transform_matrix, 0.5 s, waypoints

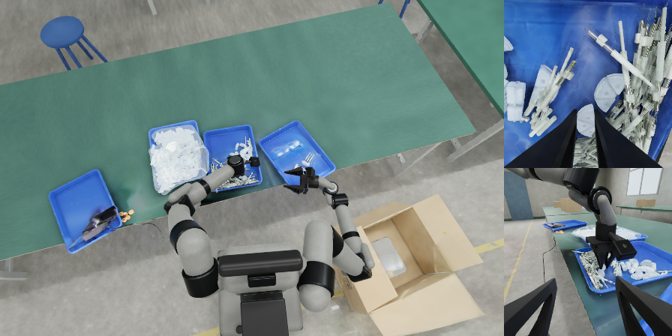R 375 -148 136, 17 99 0, 99 -17 1, 59. L 464 67 20, -2 -1 -100, -99 -14 2, 18. Camera -49 16 1284, 39 -2 -92, -7 -100 -1
right matrix: -0.009 0.986 0.166 0.375 0.000 -0.166 0.986 -0.148 1.000 0.009 0.001 0.136; gripper: 0.059
left matrix: 0.138 -0.990 -0.016 0.464 -0.990 -0.138 -0.006 0.067 0.003 0.017 -1.000 0.020; gripper: 0.018

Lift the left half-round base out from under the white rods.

left matrix: 0.131 -0.991 -0.003 0.473 -0.991 -0.131 -0.005 0.065 0.005 0.004 -1.000 0.021; gripper: 0.000
